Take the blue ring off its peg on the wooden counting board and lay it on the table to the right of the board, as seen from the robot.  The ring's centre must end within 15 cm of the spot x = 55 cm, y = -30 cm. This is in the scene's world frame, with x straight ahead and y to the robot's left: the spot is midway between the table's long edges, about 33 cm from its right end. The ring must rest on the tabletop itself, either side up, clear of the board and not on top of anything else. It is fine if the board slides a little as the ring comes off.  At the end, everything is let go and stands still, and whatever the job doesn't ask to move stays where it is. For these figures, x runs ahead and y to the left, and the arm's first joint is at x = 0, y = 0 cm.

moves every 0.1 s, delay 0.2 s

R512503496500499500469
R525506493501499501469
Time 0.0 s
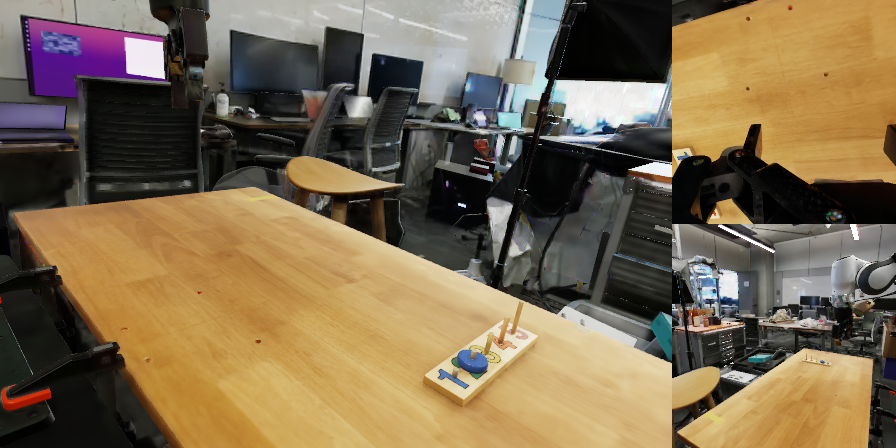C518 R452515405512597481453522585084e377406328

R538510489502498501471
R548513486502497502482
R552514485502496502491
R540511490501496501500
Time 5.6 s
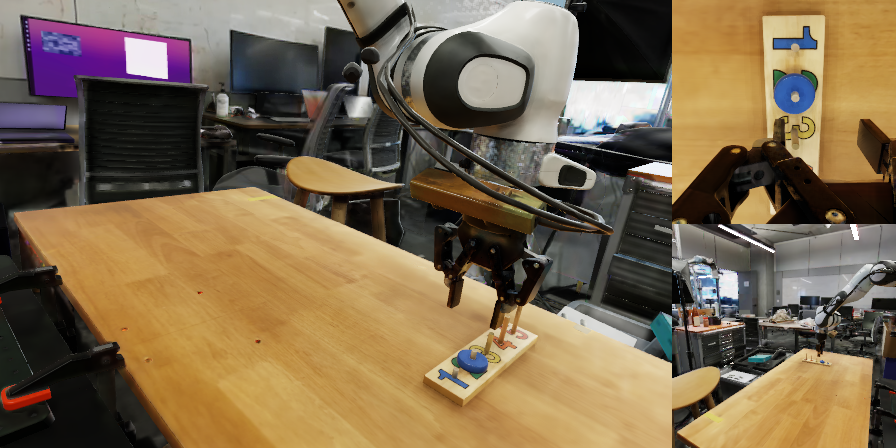C518 R550566374499600500431500572052e453438348

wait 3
R500497492
R501496484
R501504481
R500513480
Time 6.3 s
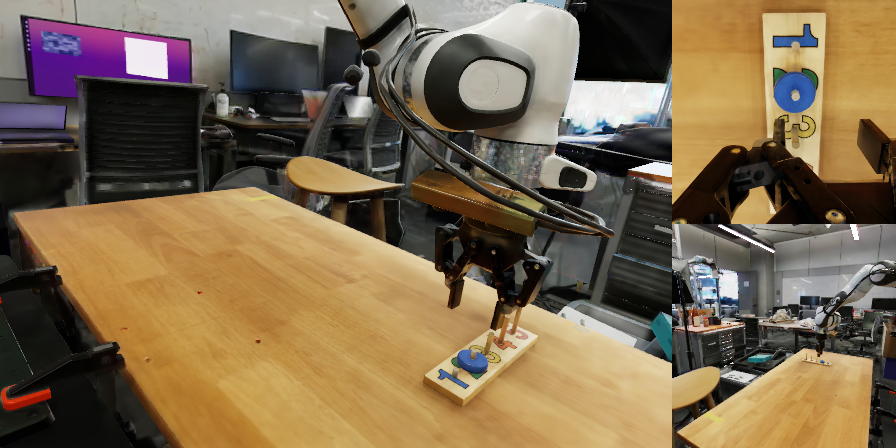C518 R551567374500600500431499572052e453438348

R498520487
R496524493
R496523497
R496519499
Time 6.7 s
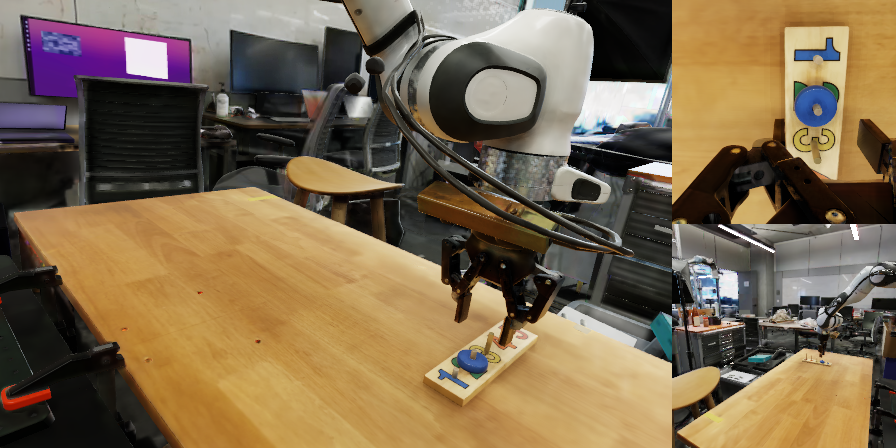C518 R552569369500600500431499573052e455439346

R497514500
R498511500
R499509500
R499509500
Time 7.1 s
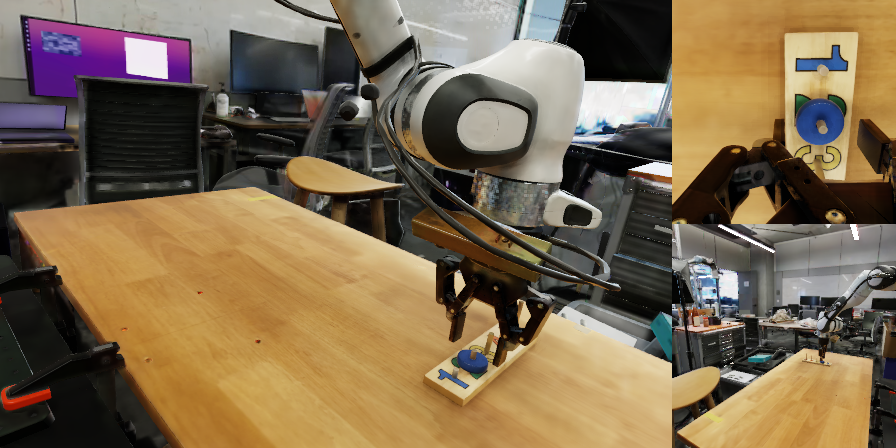C518 R551576368499600500431499573052e456442346

R499509500
R500508500
R500505500
R500502500
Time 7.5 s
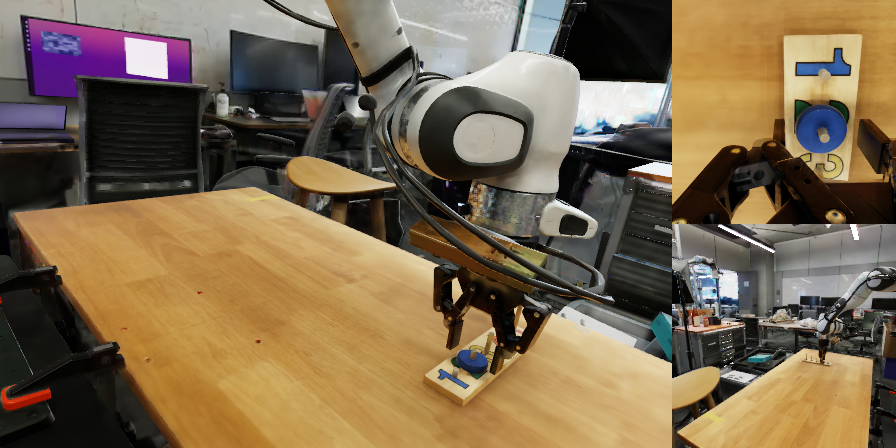C518 R551578368499600500431499573052e457444347

hold
hold
hold
R500500500499500500460
R500500500499500500460
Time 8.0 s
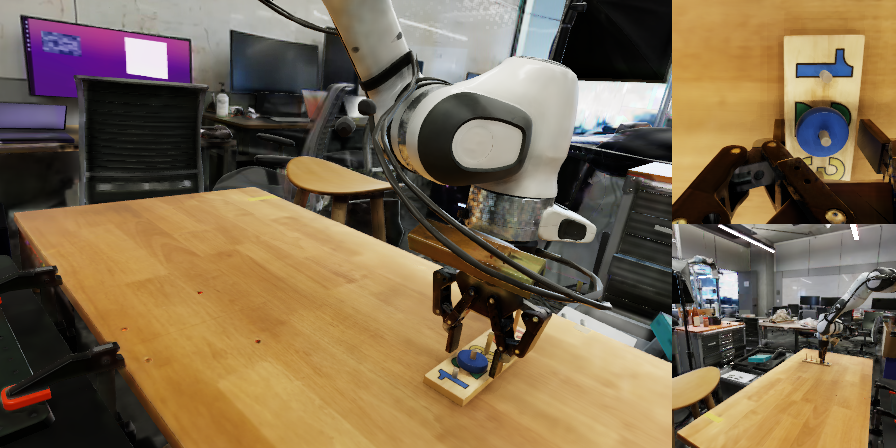C518 R551579368499600500431499573052e458444347

R500500500499500500460
R500500500499500500460
R499501500499500500463
R499501500499500500463
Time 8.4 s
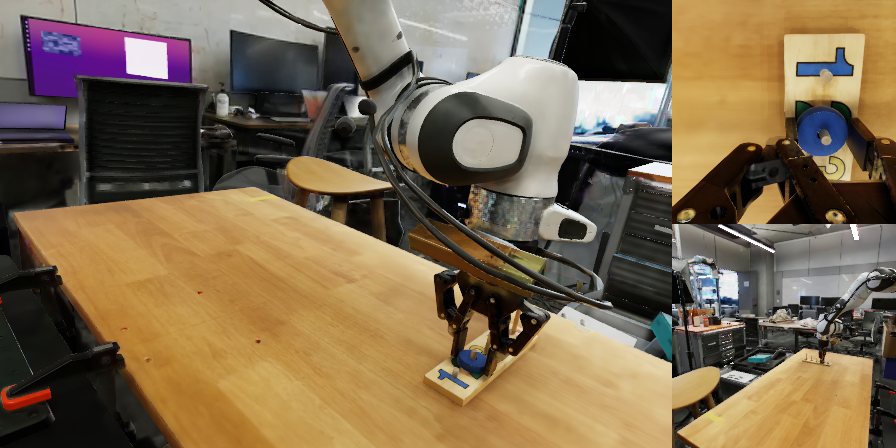C518 R551579368500600500431499572037e458444347

R500500499499500500463
hold
R500500498
R500500498
R500500498
R500498498
R500495498
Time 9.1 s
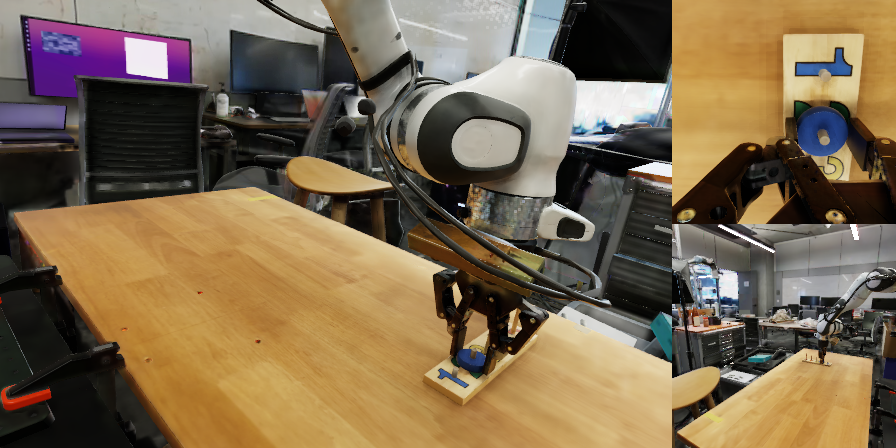C518 R551579369500600500431500572037e458444347

R500491498
R499488499
R498482499
R497476499
R496468499
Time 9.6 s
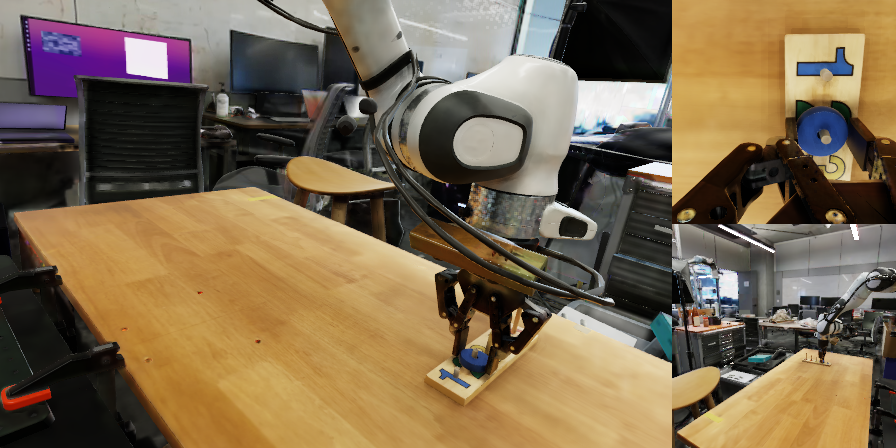C518 R552579368500600500431500572037e457444347

R495462499
R494468498
R493477498
R491487498
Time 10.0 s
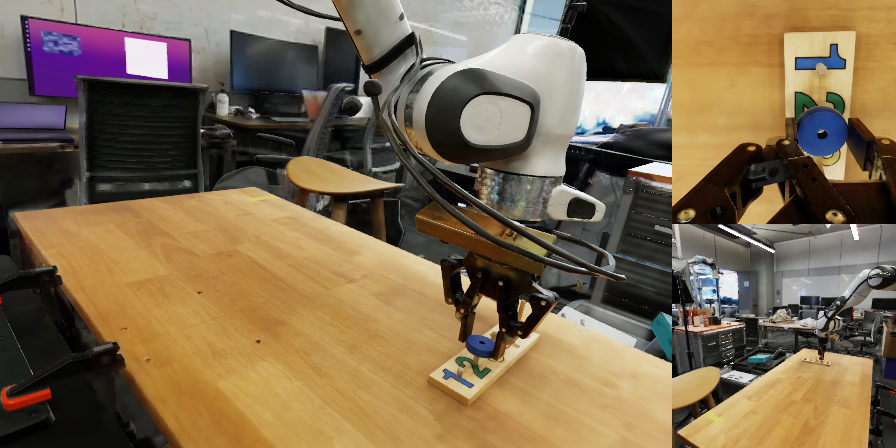C518 R553572369501600500431500572037e456442347

R490493497
R490495497
R490494497
R491494498
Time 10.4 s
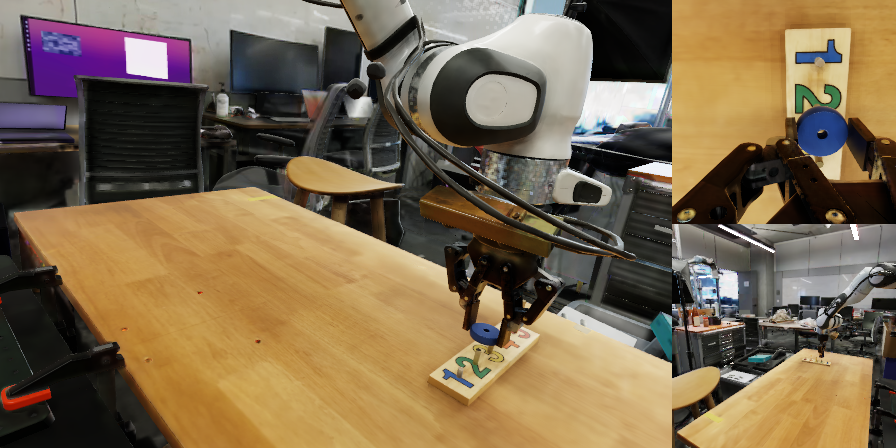C518 R553569369501600500431500572037e455440347

R493494498
R496495499
R498497500
hold
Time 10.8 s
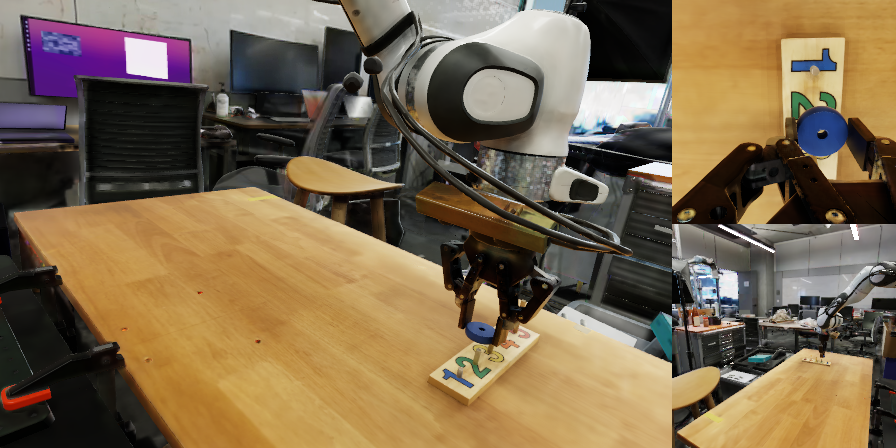C518 R551568368500600499431500572037e454439346

hold
R501502501
R501502501
R502501501
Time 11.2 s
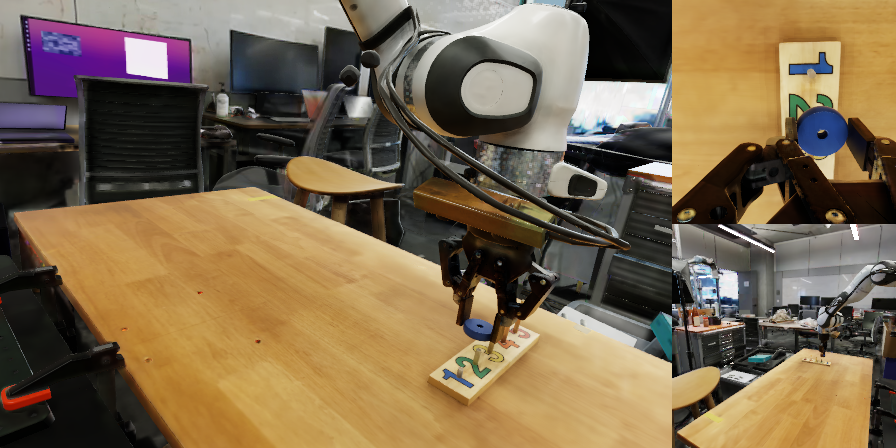C518 R550568368499600499431500572037e453438346

R502501501
R502501501
R502501501
R502501501
R502501501
R502501500
R502501500
R502501500
R502501500
R502501501
R502501501
R508498493
R514494484
R522498473
R527503465
R527508465
R525518469
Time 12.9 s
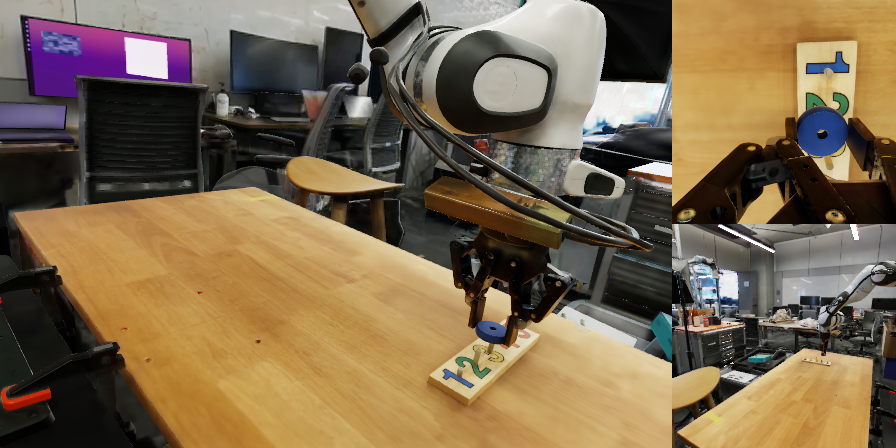C518 R554566364501600500432501574037e454439344

R522524475
R518527482
R515525486
R512518492
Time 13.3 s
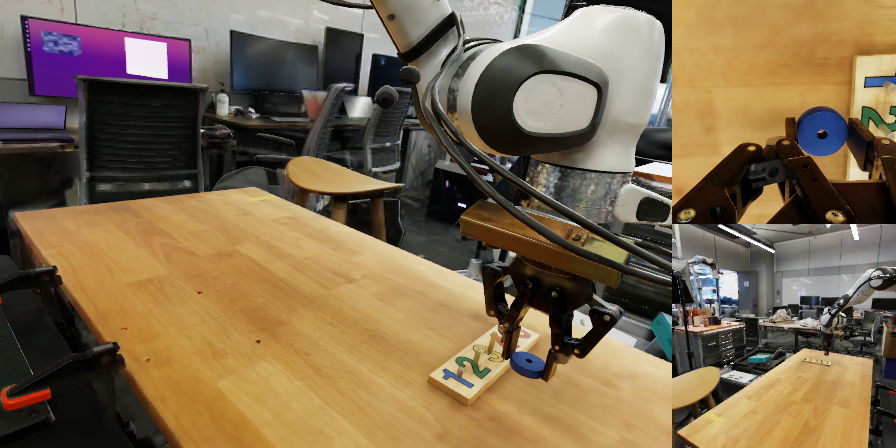C518 R561570353501600499433501574037e458443340

R509515495
R507513498
R505513499
R504512499
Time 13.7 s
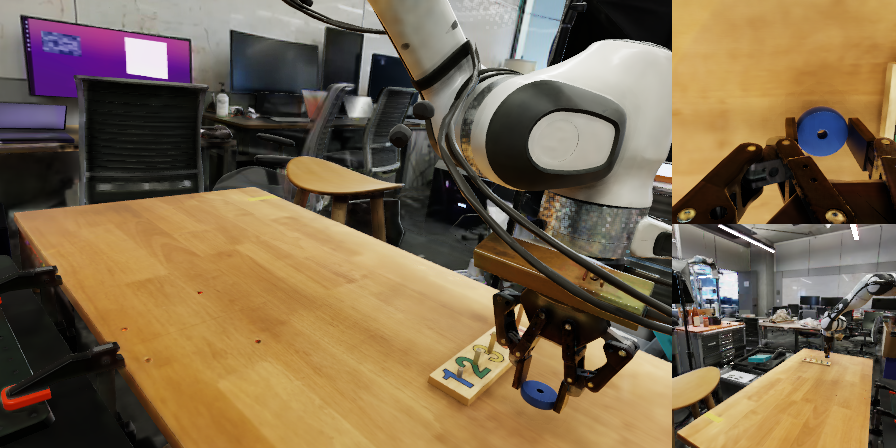C518 R563576350500600499433500574037e462449339

R504512499
R505511499
R505511499
R505510499
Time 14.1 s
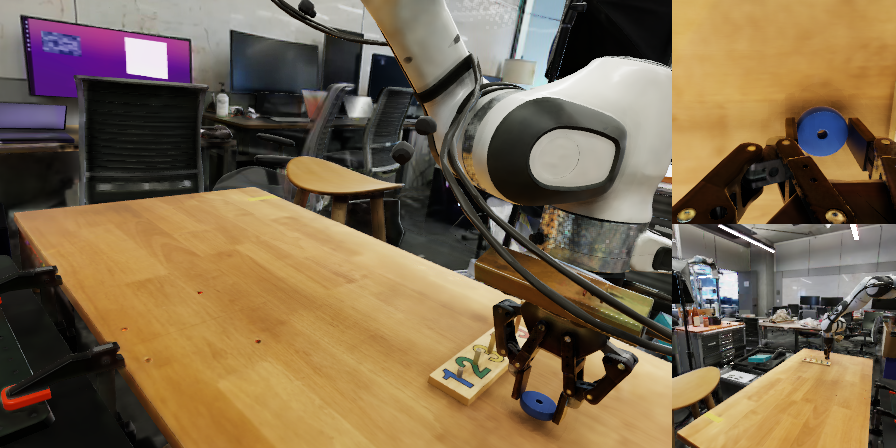C518 R563579350499600499433500574037e463451339

R504507499
R504505500
R504503500
R504502500
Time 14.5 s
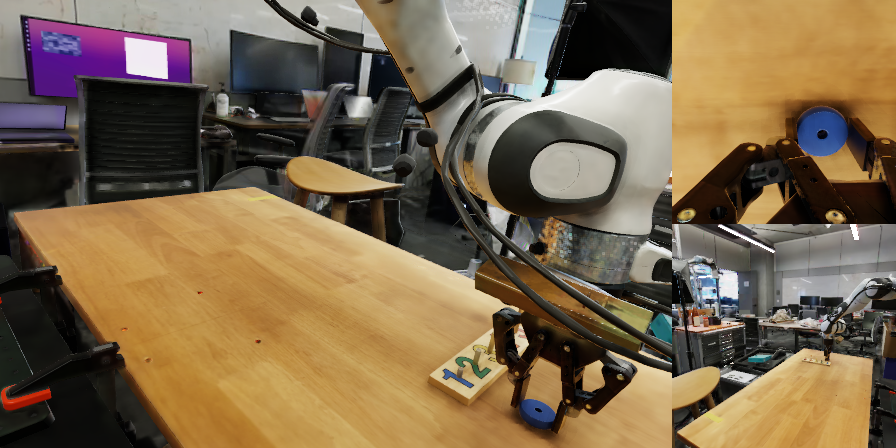C518 R564581349499600499433500574037e464453339

R504501500
R504501500
R503502500
R502502500
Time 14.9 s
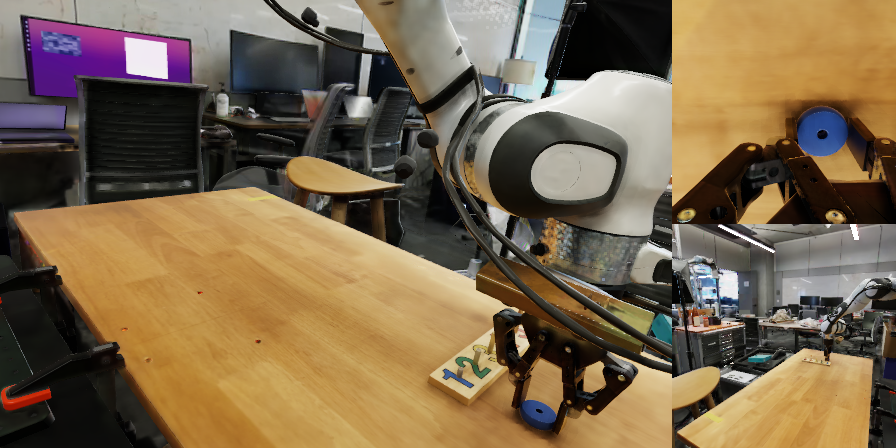C518 R564581349499600499432500573037e464453339

hold
hold
hold
hold
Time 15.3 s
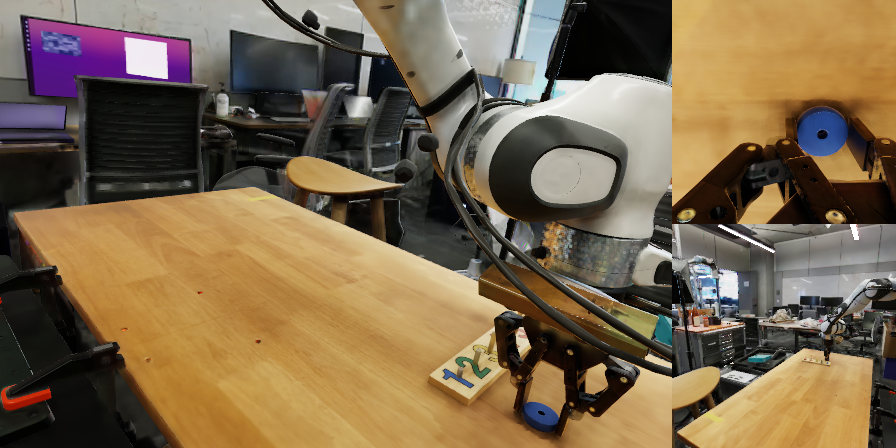C518 R565582349500600499431500572037e464454339

hold
R500499501501501500530
R500499500501501500530
R500500500500500500530
R500500500500500500522
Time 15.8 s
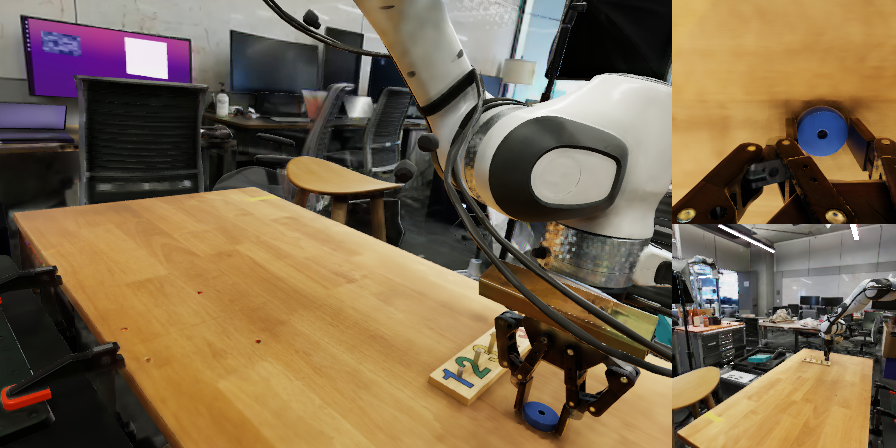C518 R565582349500600500431500572041e464454339

R499500500500500500513
hold
hold
hold
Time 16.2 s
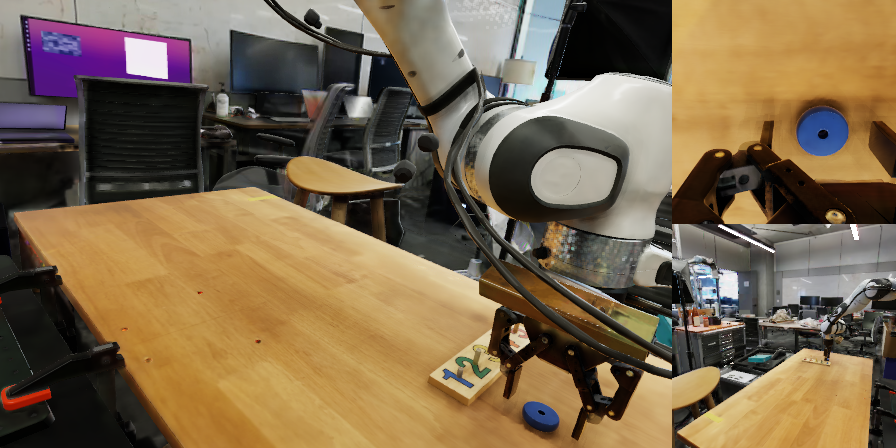C518 R565582349500600500431500573067e464454339

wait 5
R499486500
R499473500
R499449500
R497429500
R493439499
R489457498
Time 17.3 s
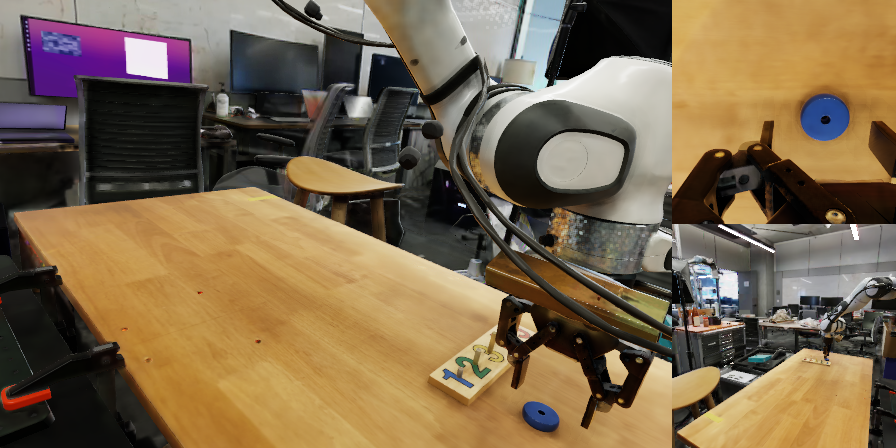C518 R567576349502600500431501573067e463451339

R486480498499500503500
R486495498499500503500
R487499498499500503500
R489498498
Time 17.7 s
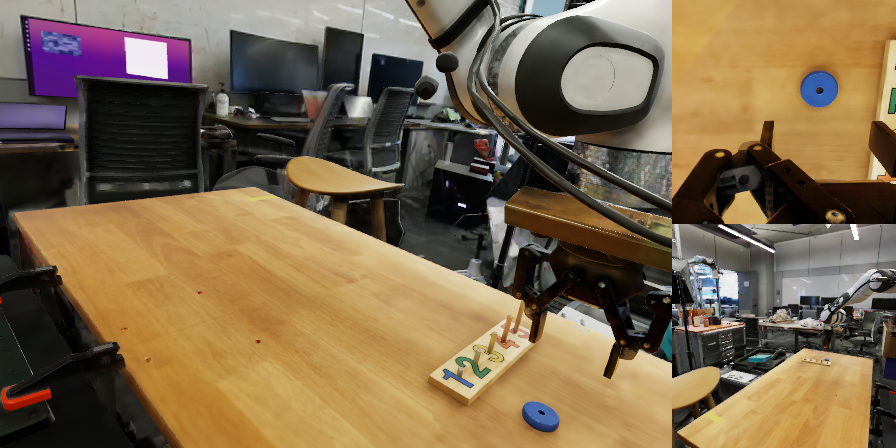C518 R568563350502600500431501573067e459445338

R492495499
R494494499
R496494499
R498496499
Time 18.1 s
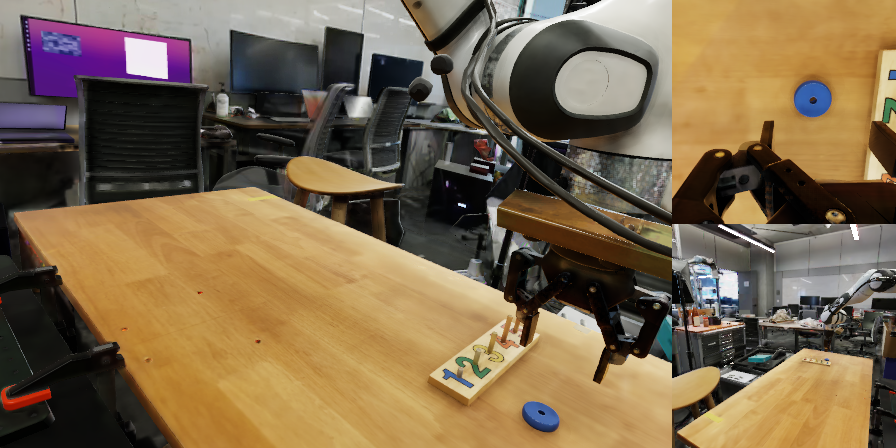C518 R565564349500600500431500573067e459444338

hold
hold
R501502500
R501502500
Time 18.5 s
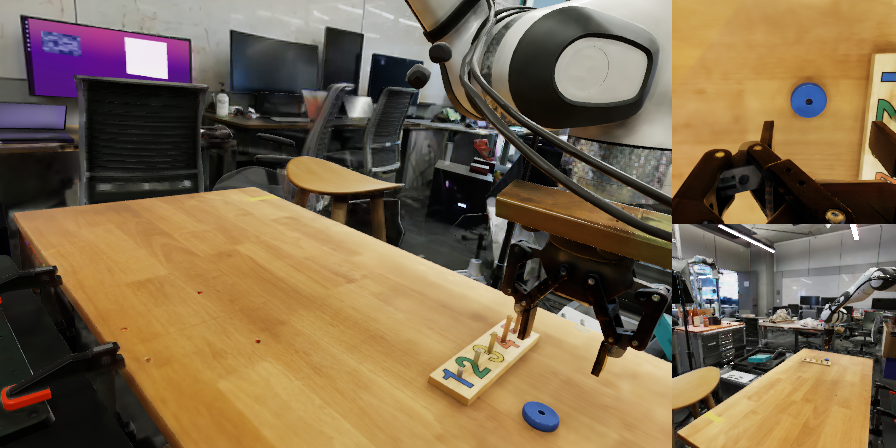C518 R564563349500600500431500573067e458443338

R502502500
R502501500
R502501500
R502501501
R502501501
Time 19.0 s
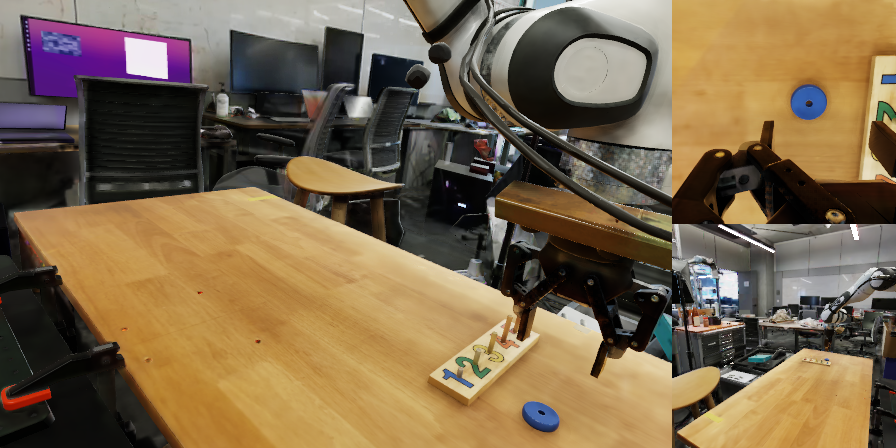C518 R564563349499600500431500572067e458443338

R502501501
R502501501
R502501501
R502501501
R502501501
R502501501
R502501500
R502501500
R502501500
R502501500
R502501500
R502501500
R502501500
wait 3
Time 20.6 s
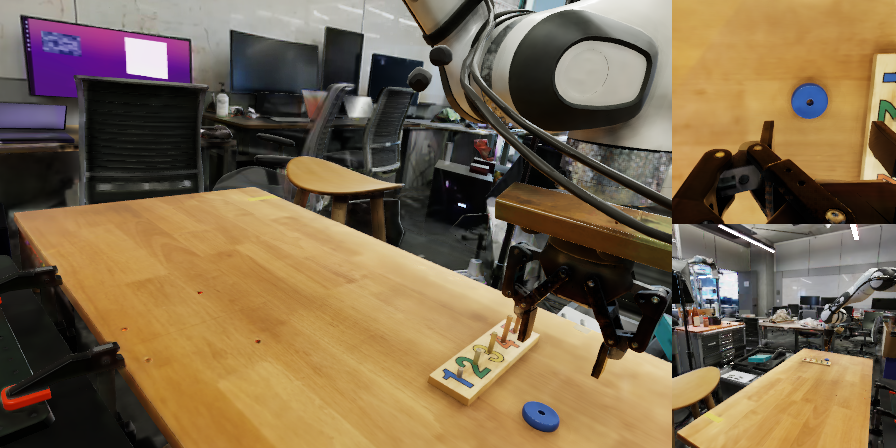C518 R565563349500600500431500573067e458443338

done
